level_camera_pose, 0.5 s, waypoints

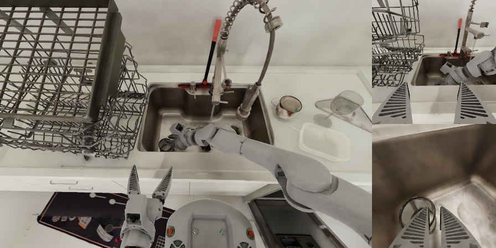R -104 855 403, -60 74 30, 45 0 89, 26. L -122 598 169, 3 38 92, 100 1 -4, 119. Camera 931, -1 86 51, 100 1 0
R474714351440574530545500589026 L470649292503538592600501496119

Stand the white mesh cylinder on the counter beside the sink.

R474714350440574530545501589004
